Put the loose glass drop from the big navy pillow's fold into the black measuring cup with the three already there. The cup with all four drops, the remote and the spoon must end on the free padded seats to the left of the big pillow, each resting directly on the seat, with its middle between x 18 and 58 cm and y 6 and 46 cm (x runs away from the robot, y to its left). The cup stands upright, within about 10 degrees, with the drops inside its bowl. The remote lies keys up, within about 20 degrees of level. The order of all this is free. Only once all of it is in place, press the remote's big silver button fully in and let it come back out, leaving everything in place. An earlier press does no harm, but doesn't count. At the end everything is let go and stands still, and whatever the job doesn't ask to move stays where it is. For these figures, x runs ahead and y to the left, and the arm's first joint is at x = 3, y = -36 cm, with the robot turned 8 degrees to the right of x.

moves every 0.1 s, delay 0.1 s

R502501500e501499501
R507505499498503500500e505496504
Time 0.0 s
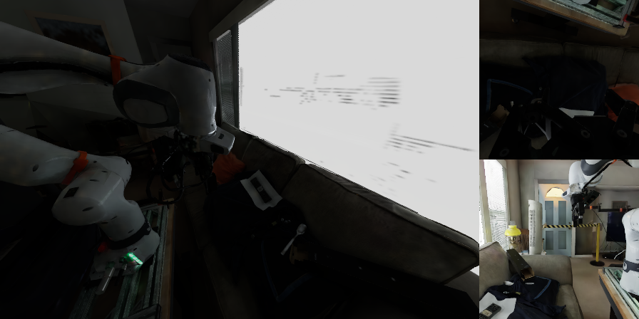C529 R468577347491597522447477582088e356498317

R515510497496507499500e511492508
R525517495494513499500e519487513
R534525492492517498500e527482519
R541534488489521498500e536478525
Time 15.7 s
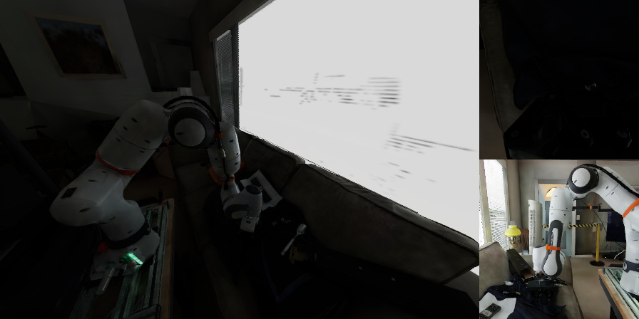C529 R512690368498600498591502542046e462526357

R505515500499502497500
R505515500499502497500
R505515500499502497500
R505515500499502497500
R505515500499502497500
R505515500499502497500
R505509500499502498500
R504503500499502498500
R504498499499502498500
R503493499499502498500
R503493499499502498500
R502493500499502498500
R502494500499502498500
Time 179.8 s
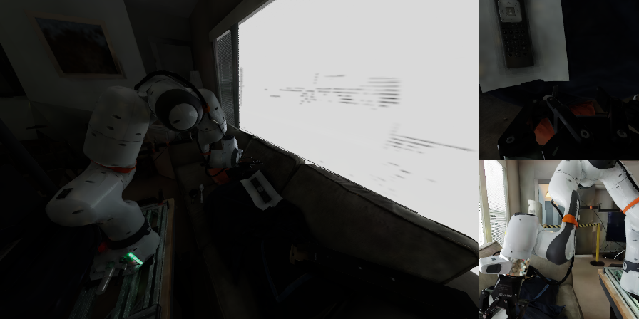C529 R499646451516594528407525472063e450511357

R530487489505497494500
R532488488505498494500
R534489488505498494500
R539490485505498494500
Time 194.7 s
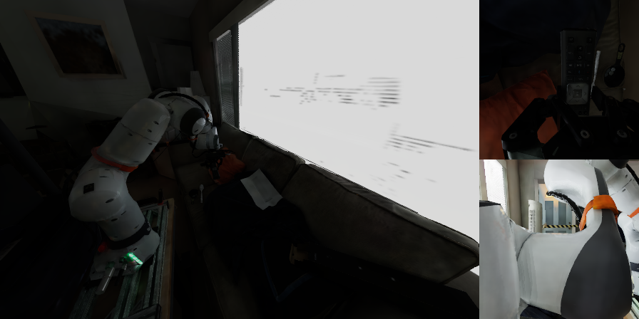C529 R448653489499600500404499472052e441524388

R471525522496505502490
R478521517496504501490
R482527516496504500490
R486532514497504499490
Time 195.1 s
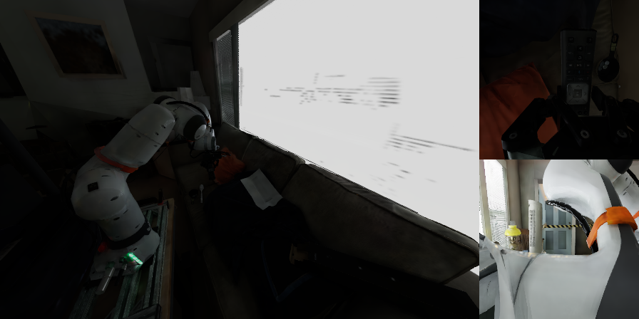C529 R438660495495600498404495473052e440532395

R486539514497504499490
R491532511497504499490
R493535511497503499490
R496539511497503498490
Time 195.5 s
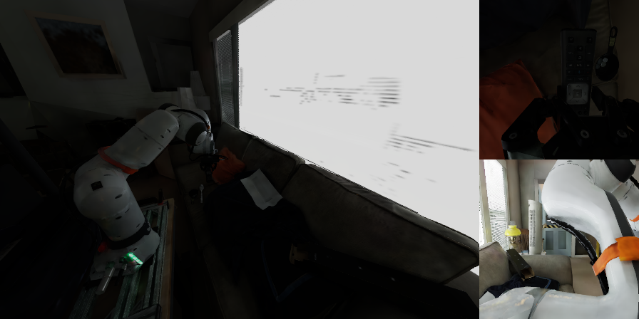C529 R433670497493600496404492474052e438540400

R496544511497503498490
R498536509498503498490
R499539508498503497490
R501541508499503497490
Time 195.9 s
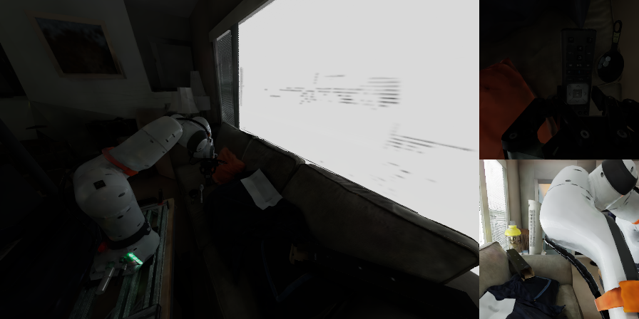C529 R431681499491599494404490476052e437549404

R502546508499502496490
R502537508500502496490
R503540508501501496490
R505543508501501495490
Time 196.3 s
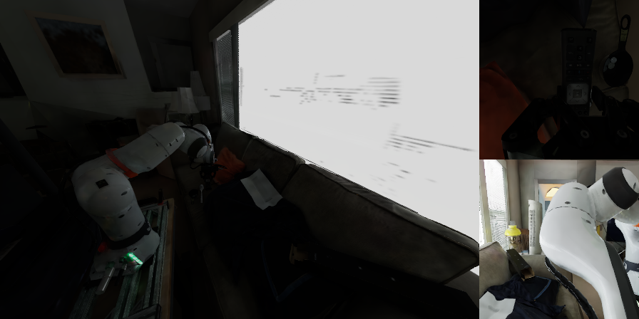C529 R429692499490599492403489477052e435558407

R507547508501501495490
R507538508501501495490
R506537508502500496490
R506533508502500496490
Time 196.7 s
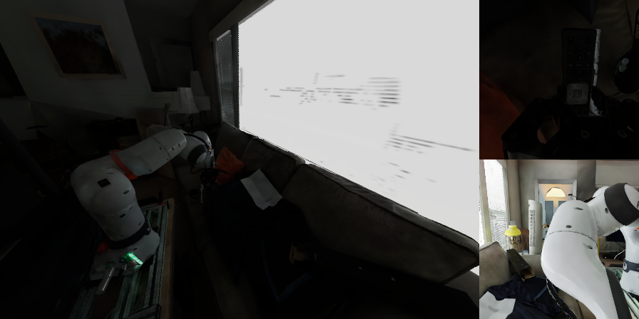C529 R429702499491599492403489478052e434566408

R507531508502499496490
R507524507501499495490
R507521507501499495490
R506519507501498495490
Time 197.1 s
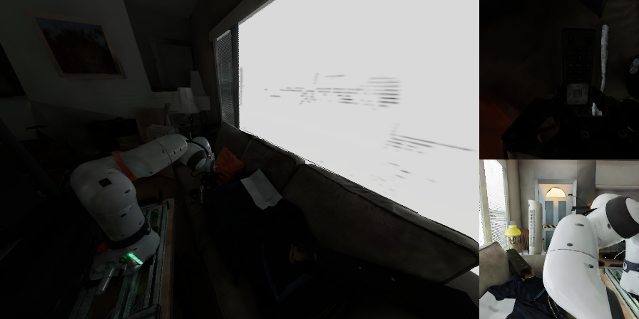C529 R429711499491599492403489479052e432574409

R506514506501498496490
R506514505501498496490
R507513504501499496490
R506512504501499496490
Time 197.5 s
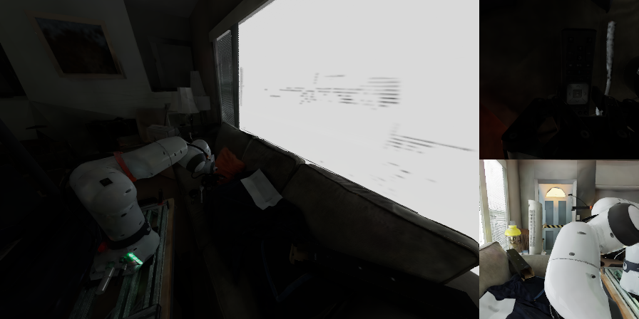C529 R430714500491599493403489479052e431578409

R506512504501499496490e487510504
R505513504501499496490e486510505
R504512504501499496490
R502509505501499496490
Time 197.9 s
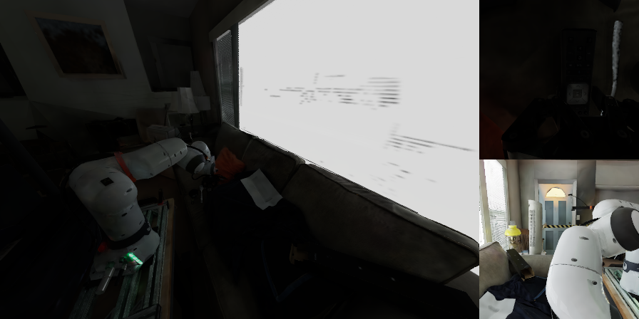C529 R430717499492599493403490479052e429580409

R502507505501499497490
R502506504
R503506504
R503506503
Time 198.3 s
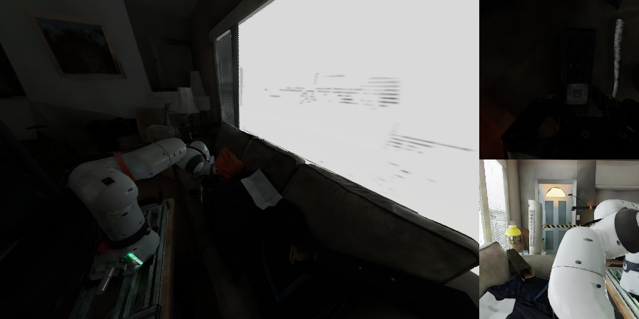C529 R430717500493599493403491478052e428580410

R502506503
R502506502
R502506502
R501505501
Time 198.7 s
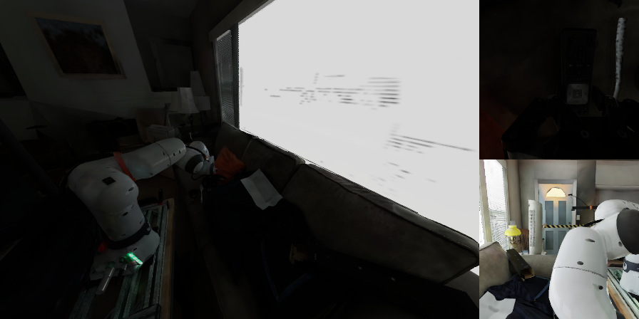C529 R431717501494600493403493478052e427581410

R501505500
R501505499
R501505499
R501505499
R501505499
R501505499
R501505499
R501505499
R500505499500500500514
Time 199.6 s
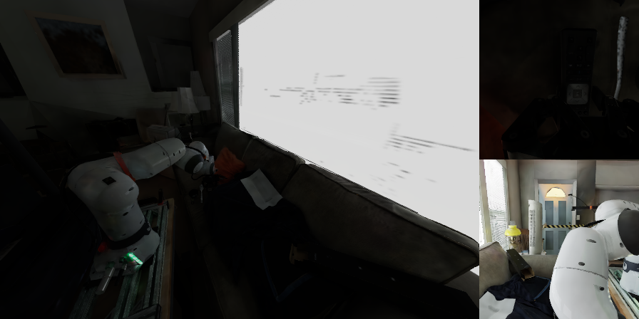C529 R431717501494600493403493477052e427581410

R500505499500500500514
R500505498500500499514
R500504498500500500507
hold
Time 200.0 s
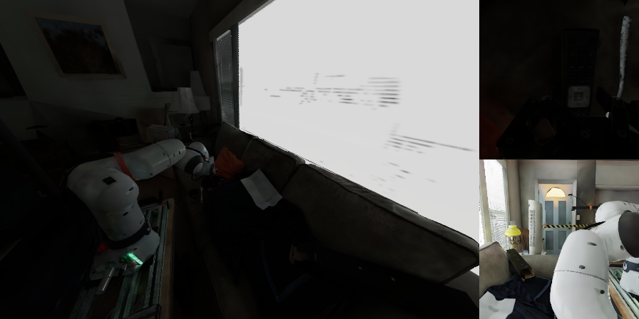C529 R431720500494600493403493477066e427583410

R501494501
R501493502
R500493500
R498495498
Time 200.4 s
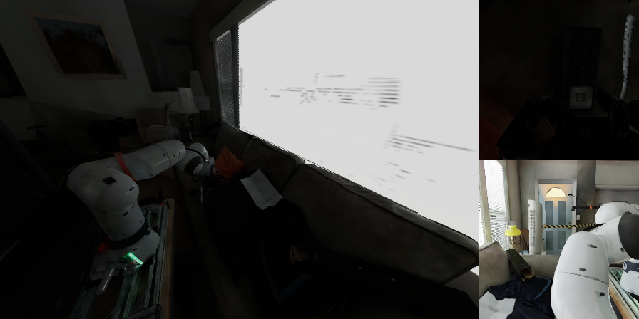C529 R432720501495600494403493477065e426583410

R497495497
R498496497
R499483496502500499500
R501471494506500499500
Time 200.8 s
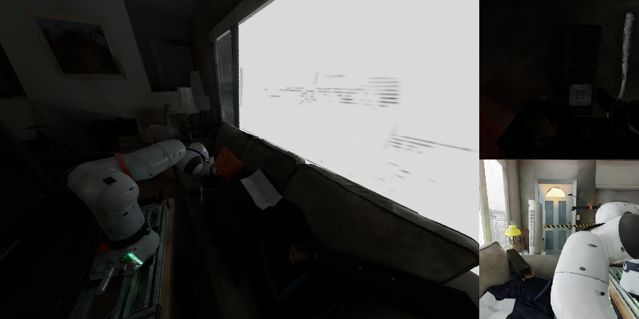C529 R431719502494600495403493477065e427581410

R502459493509501498500
R506453489510502498500
R506463485507502498500
R504476483503502498500
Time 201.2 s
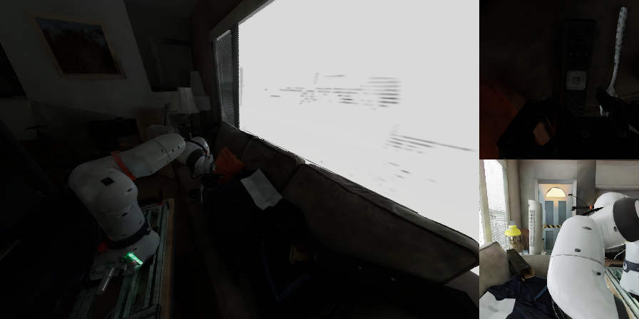C529 R431708504495600504403496476065e431571410

R502489484
R500497489
R500500493
R501500495
